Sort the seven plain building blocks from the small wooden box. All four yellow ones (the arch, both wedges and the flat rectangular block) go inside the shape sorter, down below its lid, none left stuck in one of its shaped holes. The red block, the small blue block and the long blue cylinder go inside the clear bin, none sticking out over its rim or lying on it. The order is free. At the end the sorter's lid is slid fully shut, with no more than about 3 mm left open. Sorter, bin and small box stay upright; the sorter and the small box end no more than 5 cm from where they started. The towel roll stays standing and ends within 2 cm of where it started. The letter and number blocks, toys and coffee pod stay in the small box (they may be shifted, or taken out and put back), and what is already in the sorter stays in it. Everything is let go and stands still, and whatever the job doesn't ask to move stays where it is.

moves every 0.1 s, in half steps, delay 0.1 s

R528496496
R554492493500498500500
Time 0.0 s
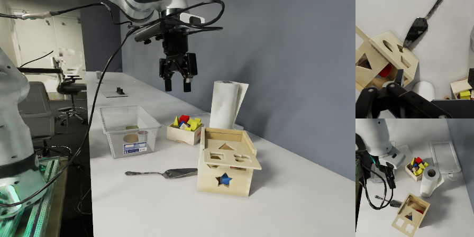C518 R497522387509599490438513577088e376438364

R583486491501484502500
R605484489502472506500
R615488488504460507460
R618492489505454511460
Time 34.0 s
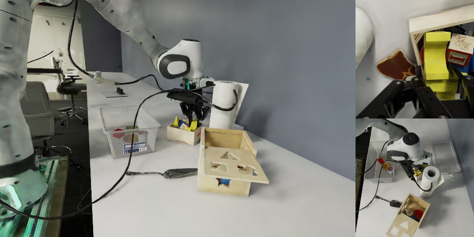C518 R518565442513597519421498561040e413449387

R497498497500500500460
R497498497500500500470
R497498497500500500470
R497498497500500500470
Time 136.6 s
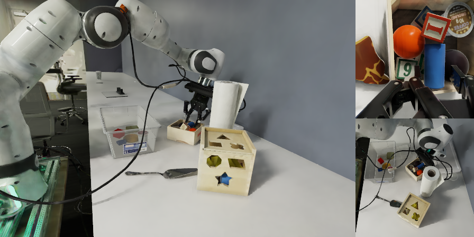C518 R514570455469595489414477545046e436476401

R503500503
hold
hold
hold
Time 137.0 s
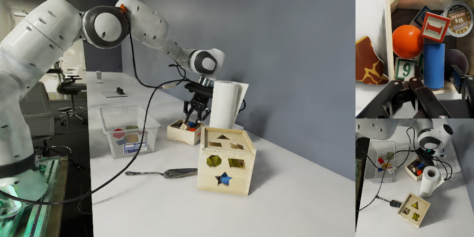C518 R514570456469595490414477545046e436476401

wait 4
R502500501500500500460
R502500501500500500460
R502500501500500500460
R502502501499500502467
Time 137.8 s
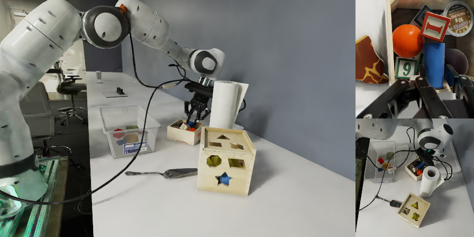C518 R514570456469595490414477545030e436476401

R502502499499500502473
R500502500499500502473
R498502499499498502473
hold
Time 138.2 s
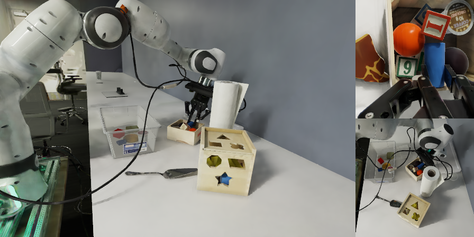C518 R514570456469595490414477545028e437477402

hold
hold
hold
R499488502
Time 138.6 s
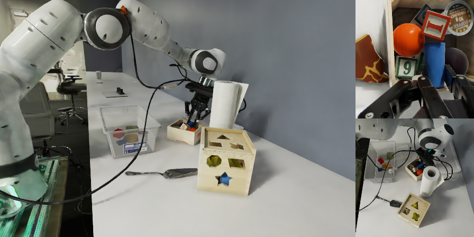C518 R514570456469594490414476545028e437477402

R497474505
R496454509
R495438512
R493426512
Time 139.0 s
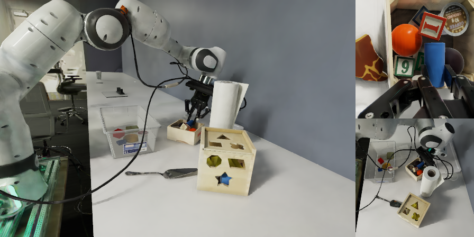C518 R514566457468594490414476544028e437477402

R493418510
R491436507
R493458504
R494478502
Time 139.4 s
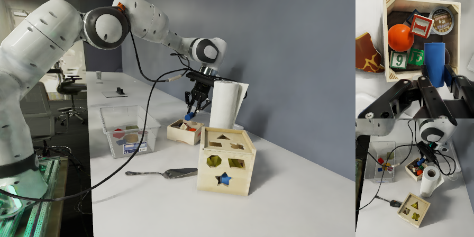C518 R514557458468594490413476543028e436476402

R494490500
R494492500
R494492500
R494492500
R494492500
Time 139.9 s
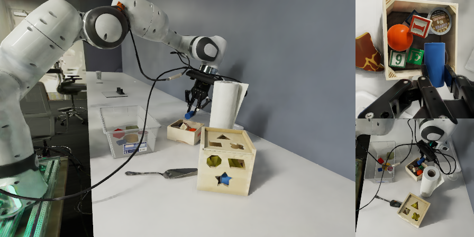C518 R514557458468594489413476543028e436476402

R495494497
R495496497
R495500495
R495502495
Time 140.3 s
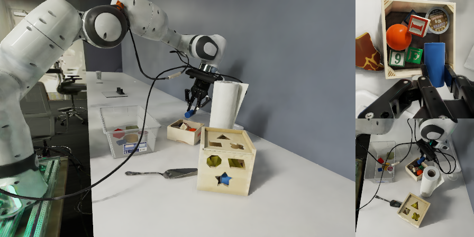C518 R514556459469594490414476544028e436476402

R496502495
hold
hold
hold
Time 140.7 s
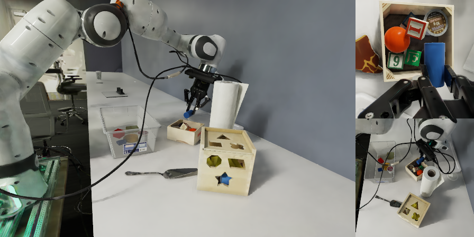C518 R512556458468594489414476545028e435475402

R504502501
R504502501
R504502501
R504502501
R493480496
R479458493501500496490
R456444485
R436438479500500494490
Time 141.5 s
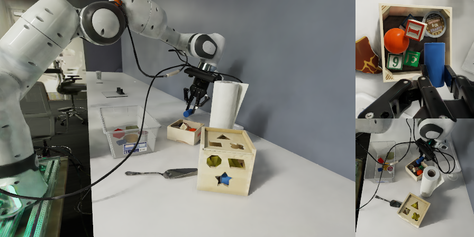C518 R511552457469595489414477545028e432471400

R416446476500500494490
R405454473500500494490
R398466469
R395472468500500494490
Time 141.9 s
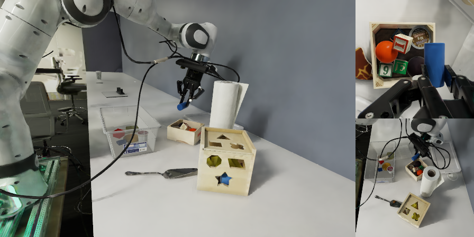C518 R503545455472595489413479545028e424461396

R397480461500500494490
R399484458502500493490
R401490453502500493490
R405494450502500493490
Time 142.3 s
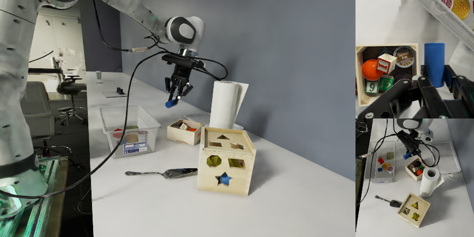C518 R488542448474596489412482545028e410449389

R408498447502500491490
R411502444502500491490
R417506443504500491490
R420508440504500491490
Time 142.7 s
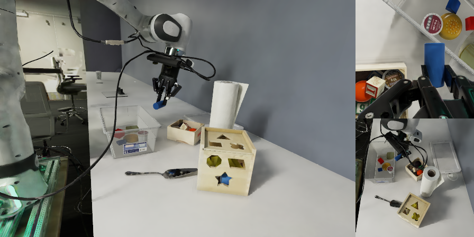C518 R476543439477597488412484545028e398442382

R427510435504498491490
R431512434504498491490
R437516433504498491490
R440520434504496491490
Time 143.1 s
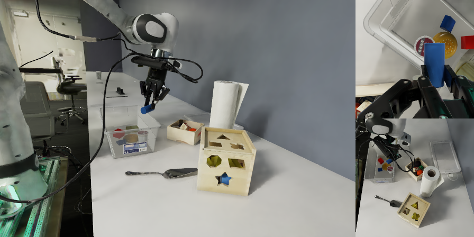C518 R467545431479597489412487546028e387439375

R444528437504496491490
R449536438503494489490
R457546444501492489490
R464554448501492489490
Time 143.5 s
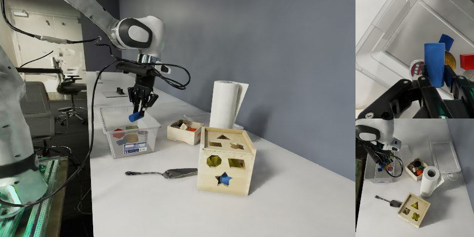C518 R457551422482598490413489547028e377438369

R475564457501490489490
R486568465499490490490
R499548475500490492490
R508542485498490494490
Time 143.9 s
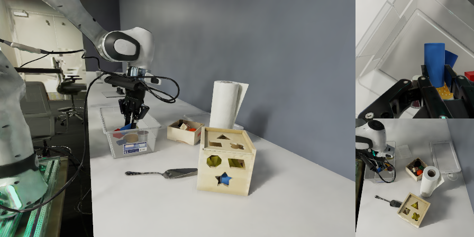C518 R450564415485598491412491547028e372438367

R517536493498490494490
R520536496499490496490
R522534498499490496490
R523532500497492497490
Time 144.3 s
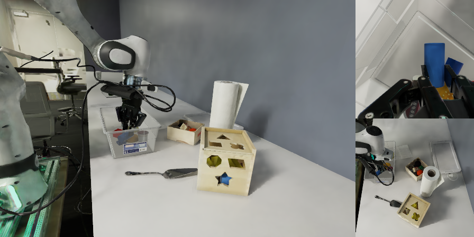C518 R449569414486599491412492547028e373438367

R525526501498492499490
R525522501498492499490
R526520503498492499490
R526518503498492499490
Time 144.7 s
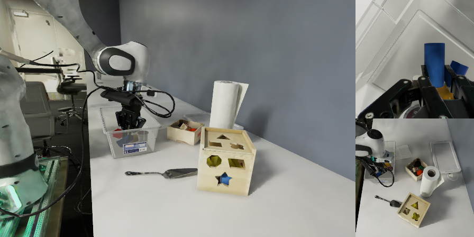C518 R449573414486599491412492547028e376438369

R524518504497490497490
R524518504497490497490
R524512504497492497490
R524506504498492499490
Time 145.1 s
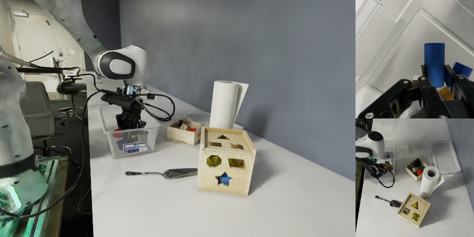C518 R449576414486599491412492547028e378438370

R524500504498492499490
R524498504498492499490
R524498504498492499490
R524498504498492499490
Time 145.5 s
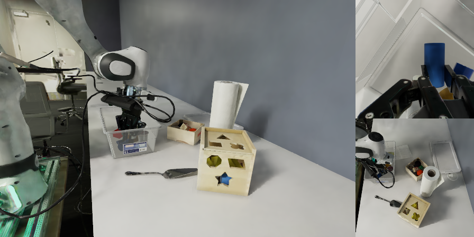C518 R449577414486599491412492547028e379438370

R524498505498492499490
R521498507499494498490
R514498506
R507500504
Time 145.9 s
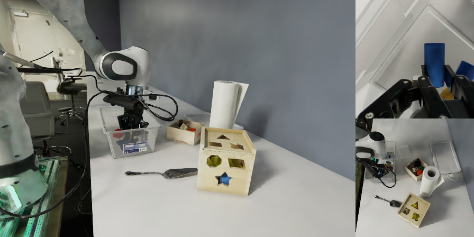C518 R452576414488599490411493544028e380438371

hold
hold
hold
R496498501
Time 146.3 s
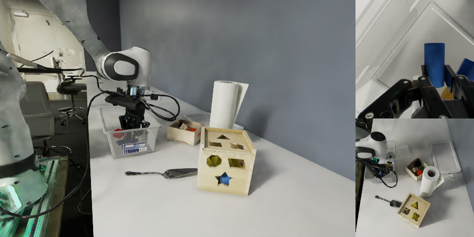C518 R452577414488599490410493544028e381438371

R496498501
R496498499
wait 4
R498498499500500500514
R498498499500500500511
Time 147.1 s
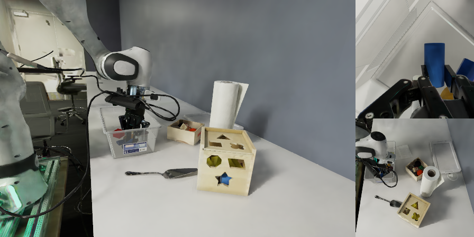C518 R452577415488599490410493543028e381438371

R498498499500500500511
hold
hold
R496500499
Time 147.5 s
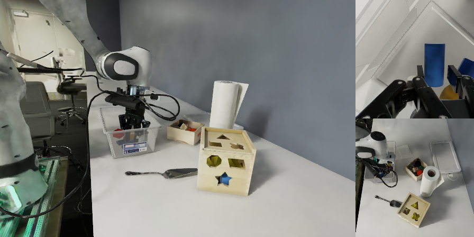C518 R452576415488599490410494543039e380438371

R496500499
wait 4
R500476500
R502454501
R502426501
R504406505
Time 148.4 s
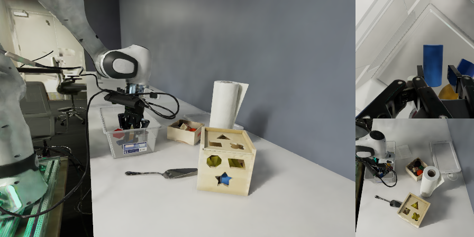C518 R452573414488599490410494543039e377438369

R504396505
R504394507
R502396508
R500398508
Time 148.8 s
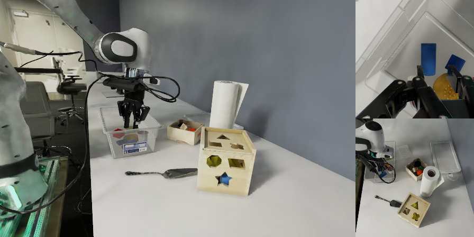C518 R452560414489599489410495544039e370438365

R501400510501500504540
R501400510502500506540
R499400513502498506540
R499400513504498505537
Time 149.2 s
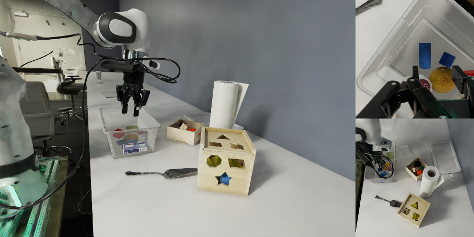C518 R452546413490599488411496545055e363439362

R501428512504498505528
R499456513504498505518
R499480513504498505509
R499494513504498507500
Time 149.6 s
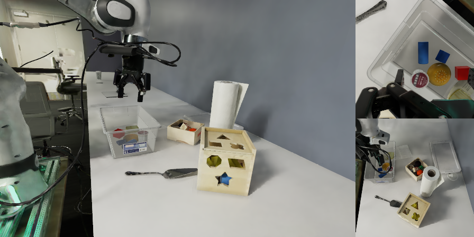C518 R452536413490599488411497545087e360440360

R499496513504498507500
R499496513504498507500
R502496514504498505500
R503498512
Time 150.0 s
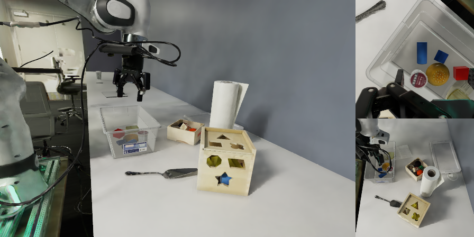C518 R452535414489599489410495544087e360440360

R505500509
R504502505
R502502501
hold
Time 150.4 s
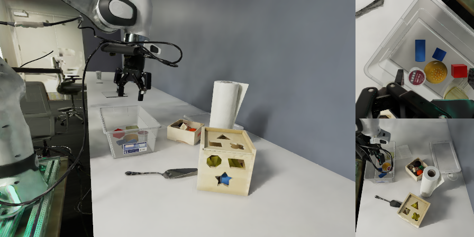C518 R453535415488599490410493543087e362440360

hold
hold
hold
hold
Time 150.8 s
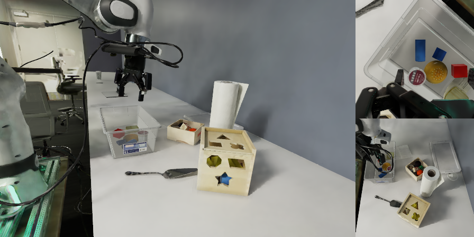C518 R453535415488599490410493543087e362440360

hold
hold
hold
hold
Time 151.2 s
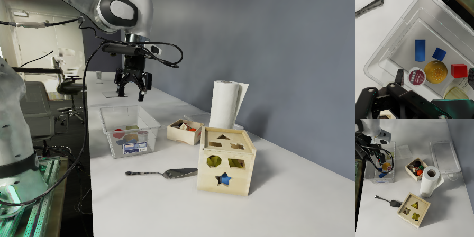C518 R453535415488599490410493543087e362440360

hold
hold
hold
hold
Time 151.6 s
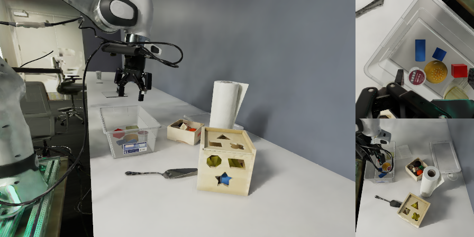C518 R453535415488599490410493543087e362440360

hold
hold
hold
hold
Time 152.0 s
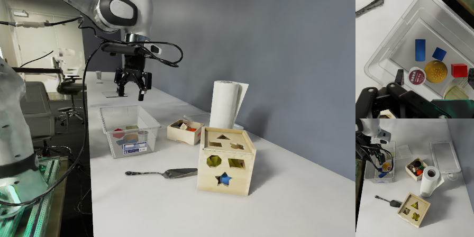C518 R453535415488599490410493543087e362440360

done
